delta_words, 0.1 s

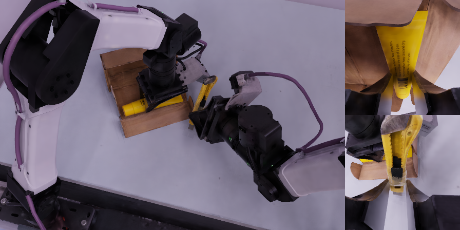R 59 650 390, -50 27 83, 83 42 36, 25. L -60 703 455, -3 100 5, 39 6 -92, 27. Camera 723, 0 86 51, 100 0 0

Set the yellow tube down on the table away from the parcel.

R right 0 close 25 L left 4 up 10 near 2 tipnear 1 ccw 1 close 7
